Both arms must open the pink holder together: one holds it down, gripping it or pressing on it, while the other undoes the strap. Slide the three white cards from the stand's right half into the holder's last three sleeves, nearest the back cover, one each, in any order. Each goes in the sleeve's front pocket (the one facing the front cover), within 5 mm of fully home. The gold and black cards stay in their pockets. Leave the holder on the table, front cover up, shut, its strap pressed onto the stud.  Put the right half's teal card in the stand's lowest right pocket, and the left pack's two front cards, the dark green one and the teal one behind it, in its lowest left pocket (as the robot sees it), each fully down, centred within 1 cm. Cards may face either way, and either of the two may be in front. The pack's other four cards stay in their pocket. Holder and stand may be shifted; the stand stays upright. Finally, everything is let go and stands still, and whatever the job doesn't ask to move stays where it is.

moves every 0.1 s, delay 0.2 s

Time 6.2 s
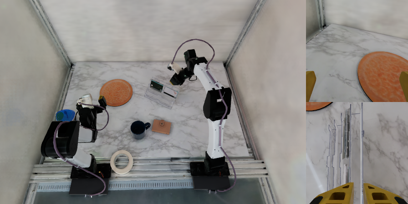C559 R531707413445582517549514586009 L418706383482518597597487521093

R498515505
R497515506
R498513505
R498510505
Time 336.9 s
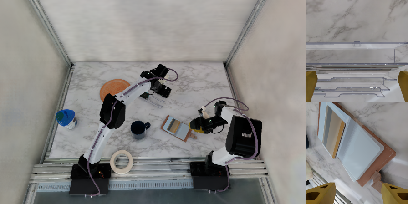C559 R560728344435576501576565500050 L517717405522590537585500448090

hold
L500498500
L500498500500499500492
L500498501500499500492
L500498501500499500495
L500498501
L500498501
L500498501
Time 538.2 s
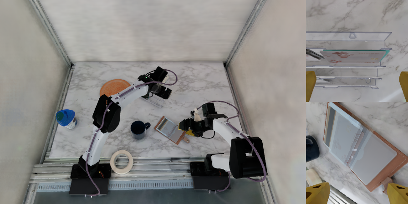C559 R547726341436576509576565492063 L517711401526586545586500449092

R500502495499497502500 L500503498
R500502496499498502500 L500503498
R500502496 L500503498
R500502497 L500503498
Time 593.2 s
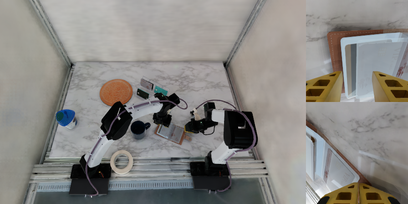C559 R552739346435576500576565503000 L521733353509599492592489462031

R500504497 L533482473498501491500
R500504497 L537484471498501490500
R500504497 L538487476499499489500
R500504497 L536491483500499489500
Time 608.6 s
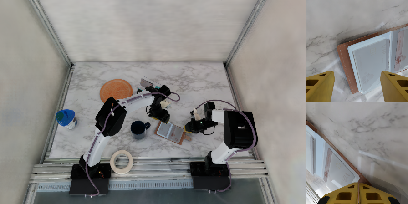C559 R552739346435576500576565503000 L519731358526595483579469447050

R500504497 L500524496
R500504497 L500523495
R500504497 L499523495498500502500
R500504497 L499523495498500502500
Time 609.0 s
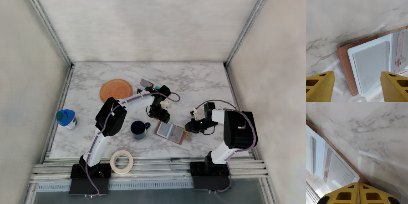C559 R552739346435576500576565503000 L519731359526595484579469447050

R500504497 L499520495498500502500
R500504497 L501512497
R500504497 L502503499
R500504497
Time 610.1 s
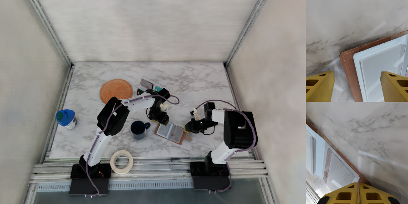C559 R552739346435576500576565503000 L518737358524595482580470449050

R500504497 L514499495
R500504497 L514499496
R500504497 L511499497
R500504497 L508499498
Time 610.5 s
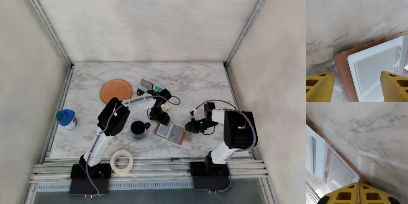C559 R552739346435576500576565503000 L520737357525595482580470448050

R500504497 L508498498
R500504497 L508497498
R500504497 L509494498
R500504497 L509491498
R500504497 L511487497
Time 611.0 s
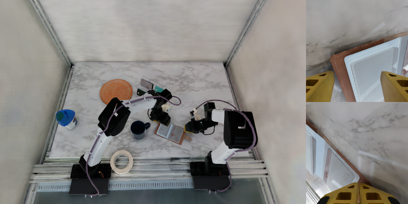C559 R552739346435576500576565503000 L520737357525595482581470449050

R500504497 L512484496
R500504497 L514480494502499497500
R500504497 L516477492503497496500
R500504497 L518473488504494494500
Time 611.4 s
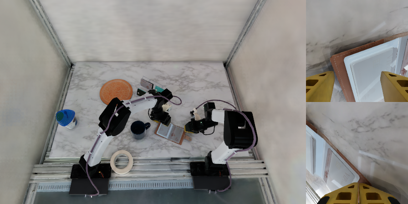C559 R552739346435576500576565503000 L521736357523596482581471450050

R500504497 L520469484506492491500
R500504497 L524463478508489488500
R500504497 L528458475510487485500
R500504497 L533456475511486482500
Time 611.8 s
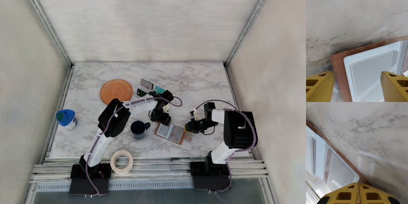C559 R552739346435576500576565503000 L520736355523597488586474457050

R500504497 L539455477512484479500
R500504497 L544456478513484477500
R500504498 L547457478513484476500
R500504498 L550459477513484475500
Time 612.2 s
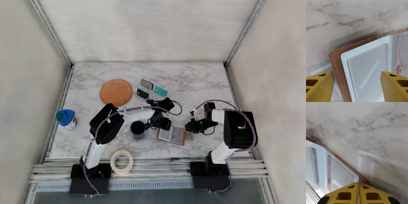C559 R552739346435576500576565503000 L521732348526596503592476468050

R500504497 L551460477513483474500
R500504497 L540463484514480477500
R500504497 L531464494515476479500
R500504497 L528466498516476480500
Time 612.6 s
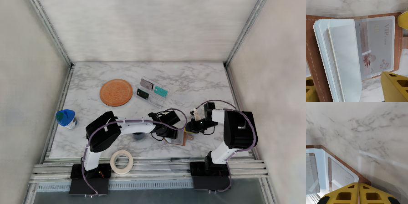C559 R552739346435576500576565503000 L531730337537592513591467475051

R500504497 L529467497515477480500
R501504497499499497500 L530469498513482482500
R501503497499498497500 L532473498509487483500
R507498497499493497500 L531476498506492485500
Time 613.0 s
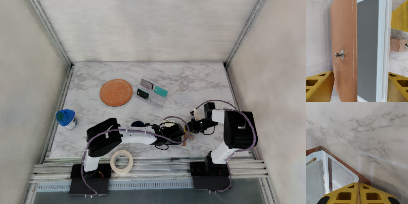C559 R552739346435576500576565503000 L536730333539586534592462489051

R513494497499487497500 L529480499504496487500
R516489494498489496500 L526483500503498488500
R517485490497493495500 L523486500502499490500
R512482485497504493500 L520492501502499491500
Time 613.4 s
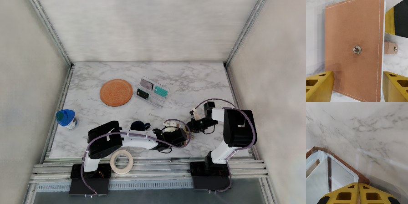C559 R554739346437577495577563509000 L539728332542582539590457492051

R506479484498513492500 L518497501502499492500
R502478484499521492500 L515502501502499494500
R501481482497527493500 L513507501502499494500
R500485485496527494500 L511507501502499495500
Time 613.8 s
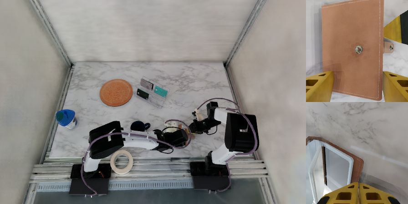C559 R557736343443582498582557507000 L541729332544580539589455492051

R500487490496526494500 L509508500501499496500
R500488495497523495500 L506508500
R500491498497518498500 L504509499
R500492497498516498500 L503509499
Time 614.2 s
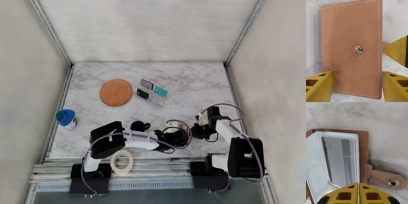C559 R558732337450586508586550489000 L543728333547578541587452492051

R500492496498516498500 L503509499
R499490495499516497500 L502509498
R500489495499517497500 L502509499
R501491494498514498500 L502509499
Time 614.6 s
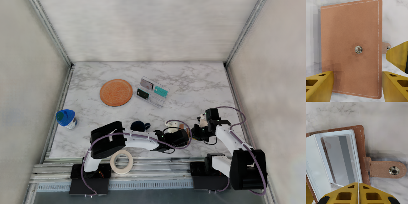C559 R558731335456589515585546476000 L543728333548578541587451492051

R501494495498511500500 L502509498
R501496497498508501500 L502509498
R500496498498505501500 L502509498
R499495499499504501500 L502509499
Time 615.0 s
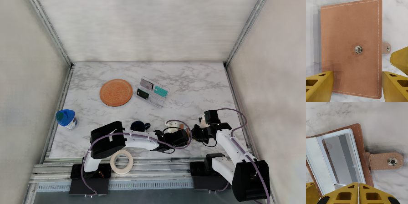C559 R558730334460590518584544468000 L543728333548578541587451492051

R499494500500503501500 L502509498
R499494500 L502509498
R499495501 L502509498
R499496502 L502509499
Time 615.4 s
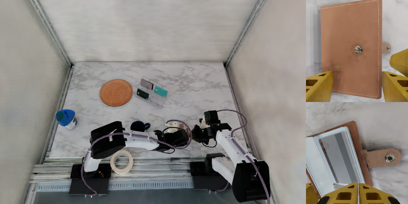C559 R558730333460590518583544466000 L543728333548578541587451492051

R499497502 L502509499
R499497502 L502509498
R499497503 L502509498
R499497503 L502509498
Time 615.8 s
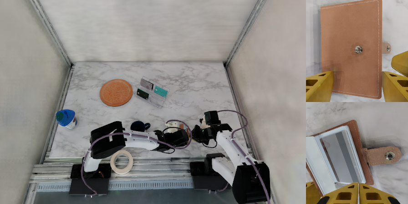C559 R558729333460590518583544465000 L543728333548578541587451492051

R499497503 L502509498
R500497503 L502509499
R500497503 L502509499
R500498503 L502509498
L502509498
L502509498
L502509498
R502500501500498500500 L504502499
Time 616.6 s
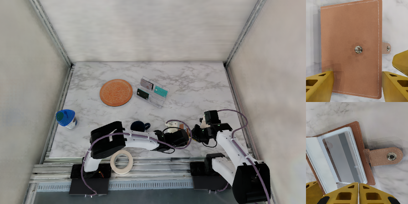C559 R558729334460590519583544465000 L543728333548578541587451492051

R504500502500495500500 L505496499
R509500503500488500500 L506490499
R511500503500484500500 L507486499
R510500502500481501500 L508484499
R506500499500481502500 L508483499
R503500498500482502500 L509484499
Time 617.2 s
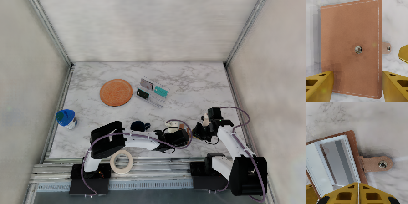C559 R562729337460591515586542471000 L543728333546579541588452492051

R503500497500483502500 L508484499
R503500497500484503500 L508484499
R504500497500485503500 L508483499
R501500496499487503500 L508483499
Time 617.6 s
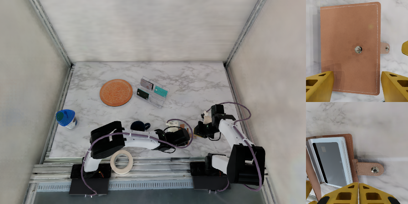C559 R565729338460591510589542482000 L544727333546579540588453493051

R497500494499491503500 L508483499
R496500494499494503500 L509484499501500497500
R495500493498496503500 L509484499501500497500
R495500494498497504500 L509483499501500497500
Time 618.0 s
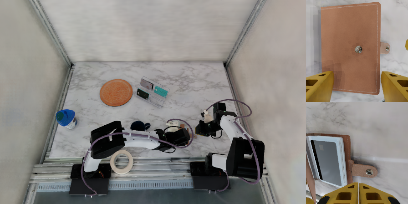C559 R567728339459591507591541492000 L543727333546579540588453493051

R496500494498498504500 L508486499501500497500
R496500495498498503500 L503491500
R497500496 L500495501
R498501497 L499495501
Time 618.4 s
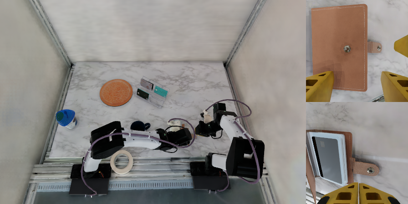C559 R566728338457590505590543493000 L546724332548578540587451492051

L500495501
L501495501
L501495501
L501495501
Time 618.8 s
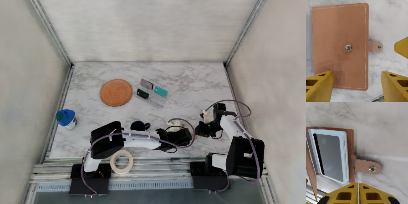C559 R565728337456590504590544494000 L545724332547579540587452493051

L501495501
L501495501
L501495501
L501495501
L501495501
L501495501
L500496501
L500496501
L500498501
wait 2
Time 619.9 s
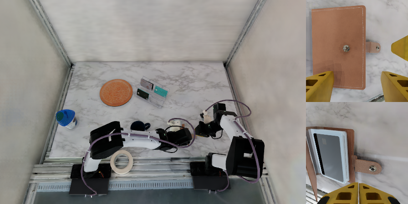C559 R565728337456590504590544494000 L546723332548578541587451492051

hold
R501501500500500500540 L497502500500498501460
R501502500500500500540 L495503499499495501460
R502502500500500500540 L489506497498490502468
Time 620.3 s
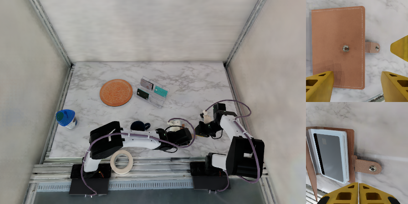C559 R565728337456590504590544494006 L546723332548578541587451493041

R502502500500500500516 L484508494497487503489
R503502500501500500509 L482513494498489503500
R503503500 L482516495498491503500
R503503500 L485520497499494503500
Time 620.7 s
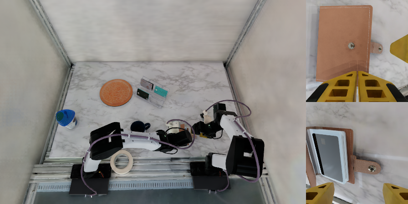C559 R566729337456590504589544493053 L544724331544578544587451501000

R502503500 L486524497499496504500
R502504500 L492525497499498504500
R502504500 L496525497499499504500
R502504500 L499527498500500504500
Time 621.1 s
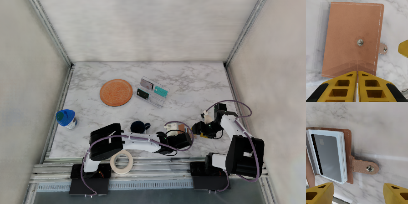C559 R566729337456590504589544493054 L542725330542579545587450506000

R502504500 L501529498500500504500
R501503500 L501529498500500504500
R501503501 L501531499499500504500
R501502501 L502530499499500504500
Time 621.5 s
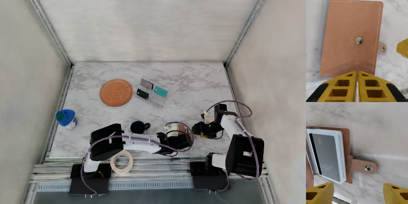C559 R567729337456590504589544492054 L543726330542578546586450505000

R501502502 L502528500499500504500
R501502502 L502529499499500504500
R501501502 L502528499499500503500
L501526499500500503500
